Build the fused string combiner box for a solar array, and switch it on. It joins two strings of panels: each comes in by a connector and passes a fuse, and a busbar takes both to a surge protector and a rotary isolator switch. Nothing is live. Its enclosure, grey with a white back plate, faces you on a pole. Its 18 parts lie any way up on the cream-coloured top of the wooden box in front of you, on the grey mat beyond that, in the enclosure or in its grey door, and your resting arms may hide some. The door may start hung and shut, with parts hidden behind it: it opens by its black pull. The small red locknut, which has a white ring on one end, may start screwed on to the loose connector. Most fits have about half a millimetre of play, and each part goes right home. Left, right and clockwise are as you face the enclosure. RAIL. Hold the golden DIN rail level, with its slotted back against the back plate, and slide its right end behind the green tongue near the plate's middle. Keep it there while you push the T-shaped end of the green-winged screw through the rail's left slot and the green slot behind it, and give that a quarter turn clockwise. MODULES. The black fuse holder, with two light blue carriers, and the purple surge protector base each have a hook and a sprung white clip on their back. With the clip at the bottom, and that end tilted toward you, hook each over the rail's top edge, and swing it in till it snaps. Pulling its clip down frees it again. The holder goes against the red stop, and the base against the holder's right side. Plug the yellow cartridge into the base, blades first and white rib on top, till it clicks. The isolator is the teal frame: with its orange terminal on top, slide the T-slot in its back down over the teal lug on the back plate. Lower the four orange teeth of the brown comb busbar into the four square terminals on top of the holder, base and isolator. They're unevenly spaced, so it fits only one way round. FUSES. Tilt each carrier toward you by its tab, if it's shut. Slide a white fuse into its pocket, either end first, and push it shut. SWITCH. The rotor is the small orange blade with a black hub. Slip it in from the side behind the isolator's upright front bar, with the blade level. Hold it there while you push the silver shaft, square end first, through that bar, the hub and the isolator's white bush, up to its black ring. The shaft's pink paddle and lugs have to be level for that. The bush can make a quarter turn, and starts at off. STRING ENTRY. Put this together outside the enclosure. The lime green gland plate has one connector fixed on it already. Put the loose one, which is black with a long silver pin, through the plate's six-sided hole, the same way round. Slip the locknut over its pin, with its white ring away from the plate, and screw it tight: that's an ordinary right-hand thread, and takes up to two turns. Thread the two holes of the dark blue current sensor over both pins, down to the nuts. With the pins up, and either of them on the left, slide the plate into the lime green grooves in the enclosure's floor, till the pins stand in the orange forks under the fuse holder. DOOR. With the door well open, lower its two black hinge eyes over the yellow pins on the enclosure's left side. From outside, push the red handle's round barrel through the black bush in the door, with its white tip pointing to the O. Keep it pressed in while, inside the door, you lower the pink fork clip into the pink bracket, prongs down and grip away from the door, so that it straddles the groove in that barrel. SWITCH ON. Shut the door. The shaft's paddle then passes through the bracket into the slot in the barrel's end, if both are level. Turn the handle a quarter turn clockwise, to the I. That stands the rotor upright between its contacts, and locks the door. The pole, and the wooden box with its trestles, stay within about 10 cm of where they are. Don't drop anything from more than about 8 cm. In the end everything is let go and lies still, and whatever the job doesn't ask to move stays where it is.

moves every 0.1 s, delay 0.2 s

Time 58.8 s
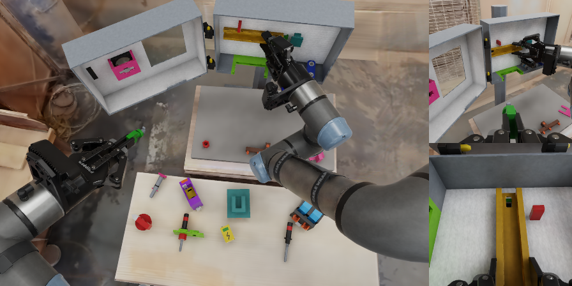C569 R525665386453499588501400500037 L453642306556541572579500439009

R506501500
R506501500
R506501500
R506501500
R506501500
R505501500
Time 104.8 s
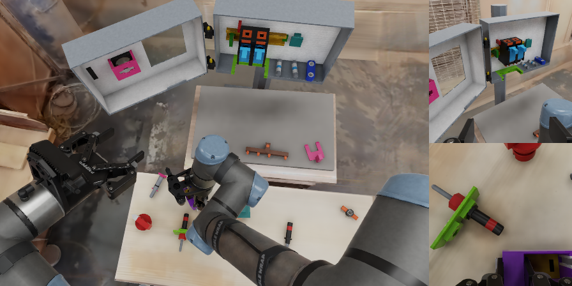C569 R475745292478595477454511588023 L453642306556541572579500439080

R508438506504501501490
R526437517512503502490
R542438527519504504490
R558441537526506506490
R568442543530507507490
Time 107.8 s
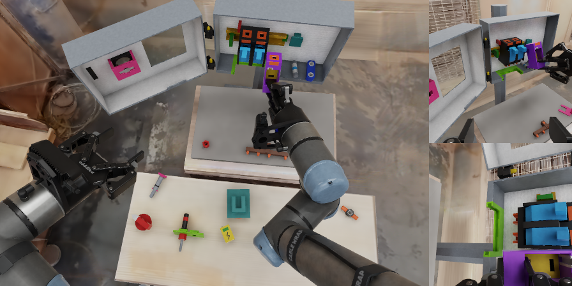C569 R528672355477537590502408538023 L453642306556541572579500439080

R504491524505503501490
R504493524504502501490
R505495523
R505496522
R504497521
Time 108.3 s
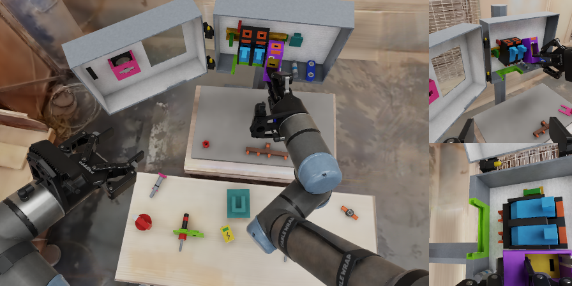C569 R528669361480531593505406533023 L453642306556541572579500439080

R504497519
R504498517
R503498513
R503498511
R502498507
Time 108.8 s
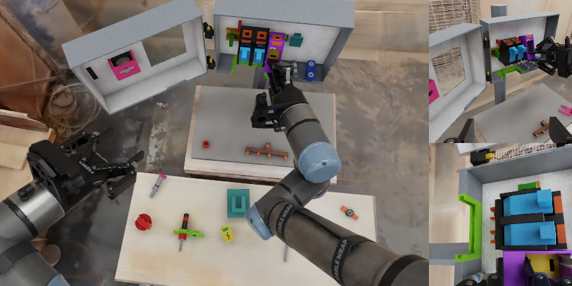C569 R529669367480530593506405532023 L453642306556541572579500439080

R502498505
R502499503
R502499502
R502499502
R501499501
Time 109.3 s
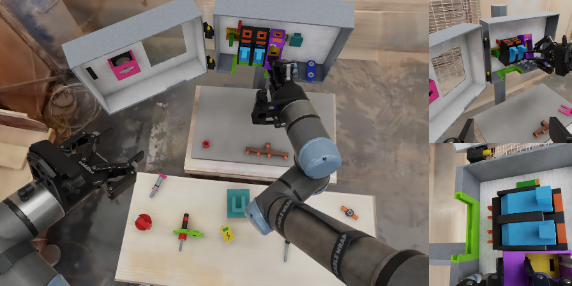C569 R530669369480530593506405532023 L453642306556541572579500439080

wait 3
R500499501
R501499502
R501500504499499500490
R502500506
R502501507
R502501508
R502501507
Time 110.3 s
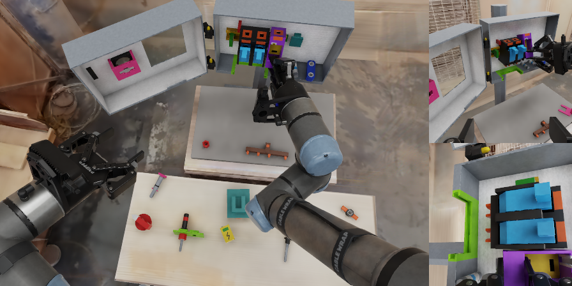C569 R530668370479531593505405532023 L453642306556541572579500439080

R501501506
R501502504
R500503503
R500504501
R500505501
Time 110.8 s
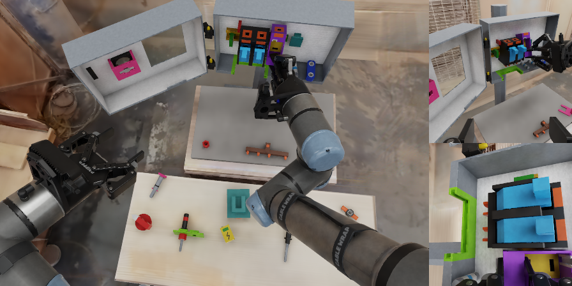C569 R531668372479531593505406533023 L453642306556541572579500439080

R500505500501499499490
R500505501502499499490
R500505501505499499490
R500505502507500499490
R500505503509500499490
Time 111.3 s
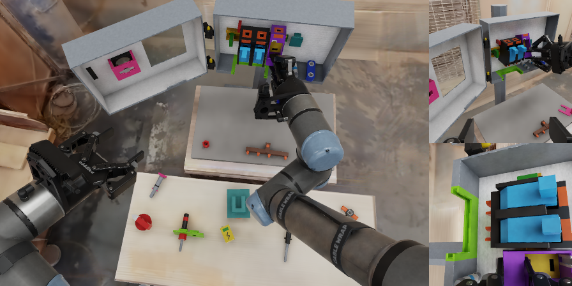C569 R531670373479530593504405532023 L453642306556541572579500439080

R500505504510500498490
R499505504511500498490
R499505504511500498490
R499505503509500498490
R499504503508500499490
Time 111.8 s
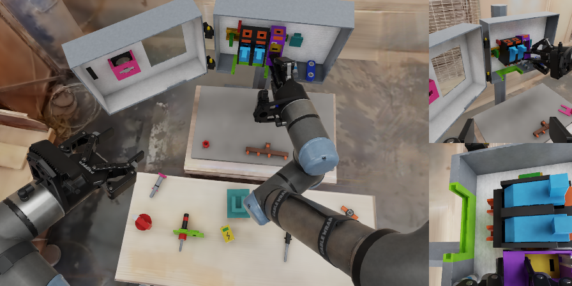C569 R531671374479522595503403523023 L453642306556541572579500439080

R499504503508500499490
R499503502507500499490
R499503503507500499490
R499503502507500499490
R499503503507500499490
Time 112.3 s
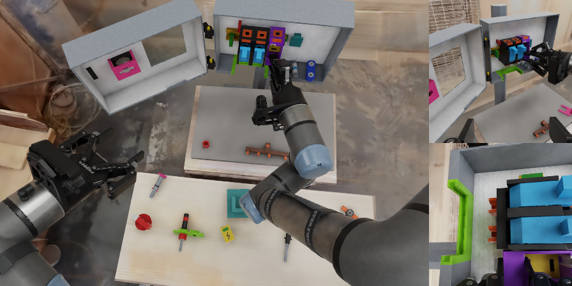C569 R531672375479514597502401515023 L453642306556541572579500439080

R500502502506500499490
R500502502506500499490
R500502502506500499490
R500502502506500499490
R500502502505500499490
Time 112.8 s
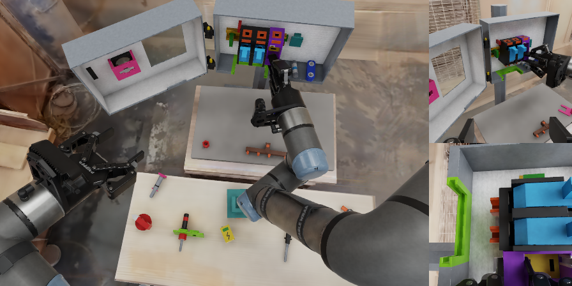C569 R530673375479508598501400508023 L453642306556541572579500439080

R500502502505500499490
R500502502505500499490
R500502502505500499490
R499502502505500499490
R499502502505500499490
